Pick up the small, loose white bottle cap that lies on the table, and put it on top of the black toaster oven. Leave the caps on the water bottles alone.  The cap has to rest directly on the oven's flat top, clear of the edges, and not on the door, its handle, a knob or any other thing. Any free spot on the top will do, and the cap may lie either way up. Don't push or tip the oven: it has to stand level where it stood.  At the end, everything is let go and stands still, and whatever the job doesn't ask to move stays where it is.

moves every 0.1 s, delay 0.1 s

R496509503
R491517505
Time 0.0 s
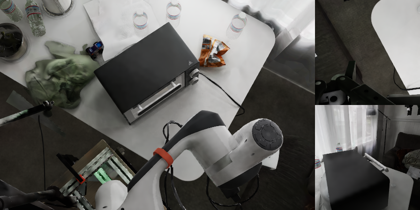C578 R556769263493599488448506585087e463701203

R483533511
R477546516502500499500
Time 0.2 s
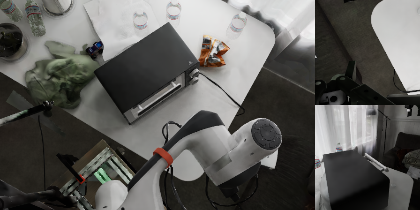C578 R555772263492599487448507585087e463701203

R469560521503501499500
R464568522504501499500
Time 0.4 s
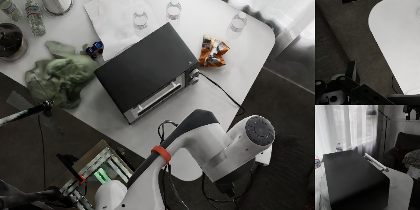C578 R550782267491599487447506585087e463701202

R460572522504502499500
R459573521504502498500
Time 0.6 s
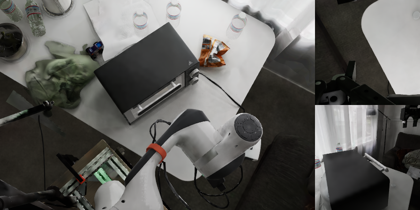C578 R546791270490599488447505585087e462701202

R459573521504502498500
R460572521504502498500
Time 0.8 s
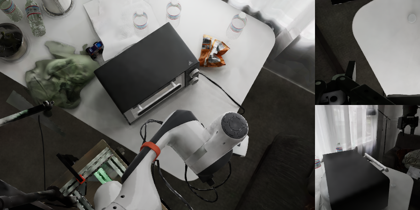C578 R539805274491599489447504585087e462701202

R461572522504502499500
R462572522503502499500
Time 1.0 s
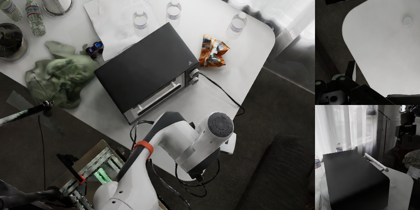C578 R534813276491599491447503585087e463701203

R463574523503502500500
R463575523502502500500
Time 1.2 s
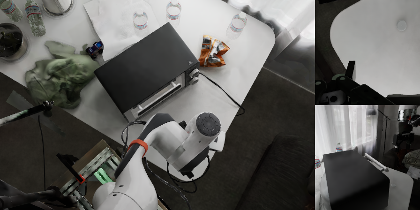C578 R528823279491599492447502585087e466700205

R465576522502502500500
R467578521502502501500
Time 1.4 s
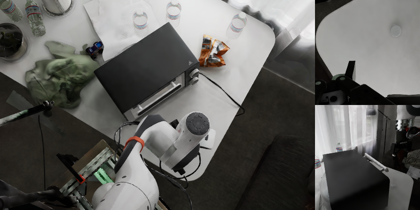C578 R523834282492599493447501585087e471698211

R473572516
R479566512
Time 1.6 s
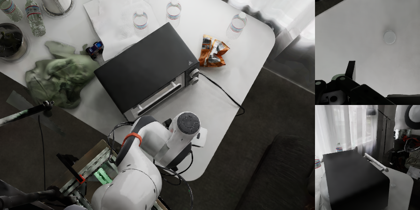C578 R519845285492600494446501584087e478697219

R486553509500503501500
R491542507
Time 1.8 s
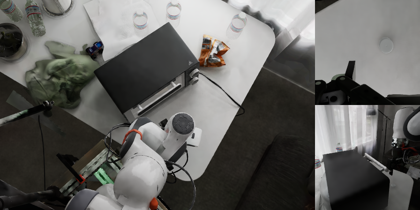C578 R516854285491599494447501585087e485698227

R494529506
R497519507
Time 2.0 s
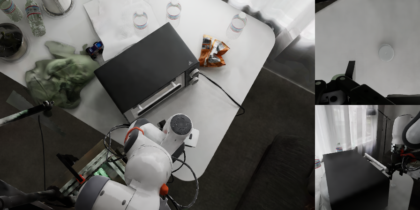C578 R515859285491599494448500585087e490699233

R500510507
R502504508
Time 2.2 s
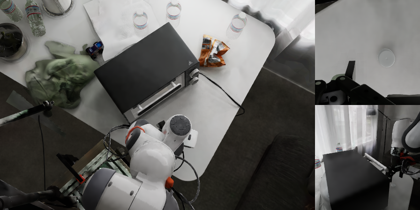C578 R514861285490599494448500585087e492699236

R502501507
R503500506
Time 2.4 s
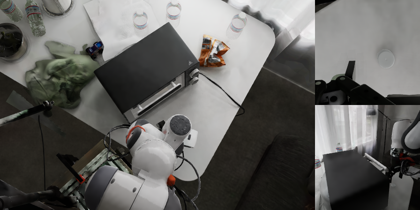C578 R514862285490599494448500585087e493700236

R502500506
R502500505
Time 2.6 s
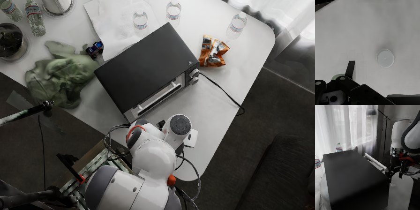C578 R514862286490599494448500586087e493700237

R502500504
R501500503
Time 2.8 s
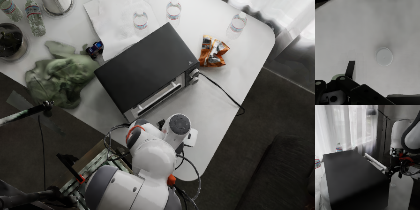C578 R514861286491599494448500586087e493700237

hold
hold
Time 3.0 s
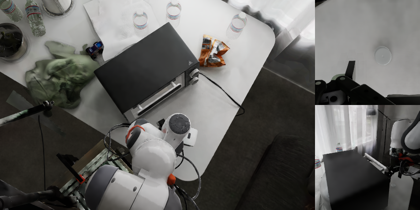C578 R514861287491599494449500586087e493700237

hold
hold
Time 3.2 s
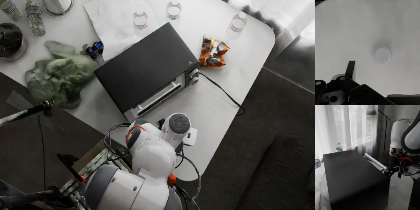C578 R514862287491599494449500586087e493700237

hold
hold
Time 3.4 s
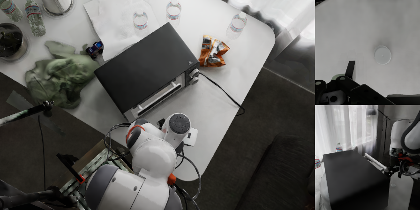C578 R515862287491599494449500586087e493700237

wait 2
R501506498
R501513497
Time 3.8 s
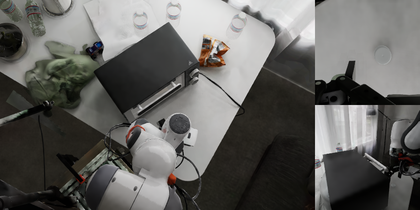C578 R515862287491599495449500586087e493700237

R500521496
R499527495
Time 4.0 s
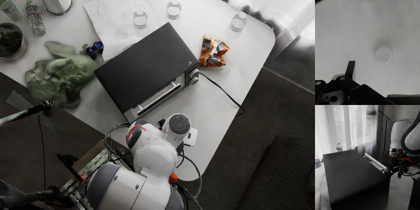C578 R515864287492600495448500585087e495701239

R498526495
R499523495
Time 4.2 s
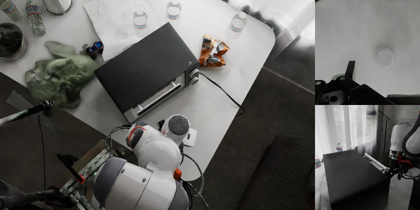C578 R514867286492600495448500585087e498702243

R500516497
R501511499
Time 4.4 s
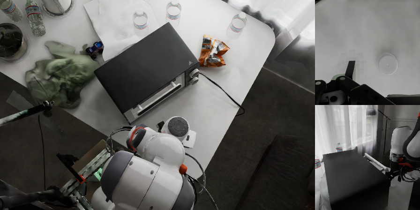C578 R514870285491599495448500586087e501704245

R502506500
R502503500
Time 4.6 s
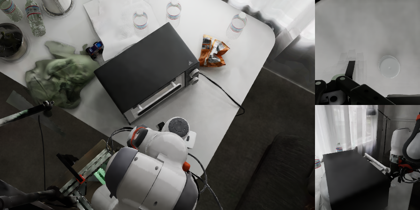C578 R514871285491599495448500586087e503705247

R501501500500500500460
R501500500500500500460
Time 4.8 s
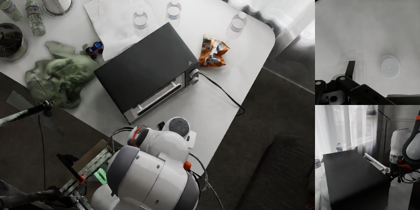C578 R514872286490599495448500586083e503705247

R501500500500500500460
R501500499500500500460
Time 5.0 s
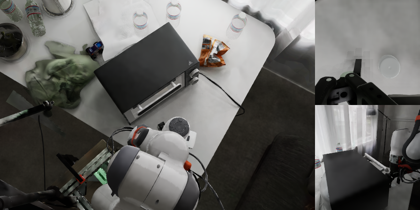C578 R514872286491599495448500586063e503705247

R501500499499500500460
R500500499499500500460
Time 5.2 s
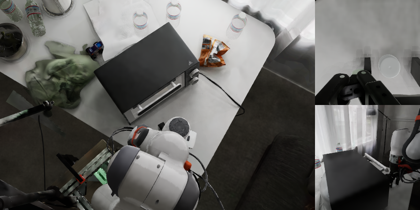C578 R514872286491599495449500586043e503705247

R500500500500500500460
R499500500500500500467
